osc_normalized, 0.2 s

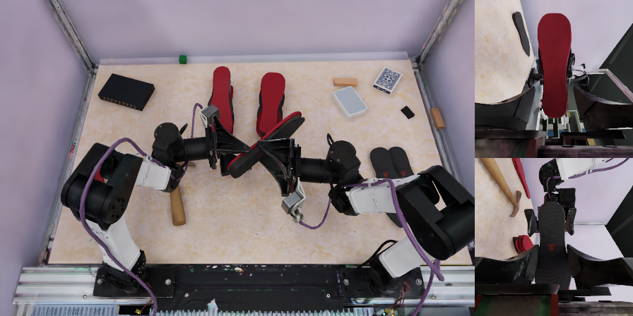R 267 -16 198, 9 100 0, -1 0 100, 64. L 263 25 194, 9 -100 3, -2 3 100, 87. Camera -165 15 956, 49 3 -87, 1 -100 -3

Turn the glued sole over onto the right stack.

[0.000, 0.000, -0.003, -0.001, 0.002, 0.000, 0.31, 0.002, 0.000, 0.002, 0.000, 0.000, 0.000, -1.00]
